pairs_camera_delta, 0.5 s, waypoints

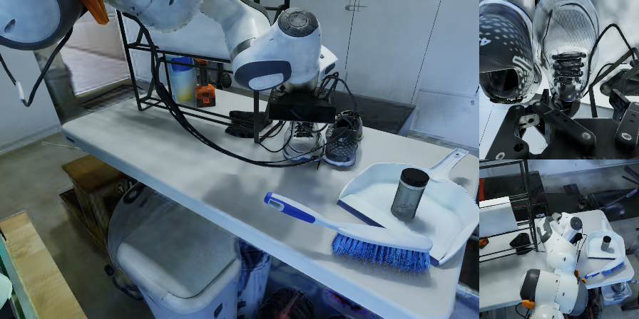R 168 -123 854, 19 35 92, -97 -10 24, 88. Camera 476, -3 -84 -54

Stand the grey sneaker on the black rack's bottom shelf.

position x=+20 y=+2 z=+23 rotation rx=+5.8 ry=-2.6 rz=-5.7 grip=-1
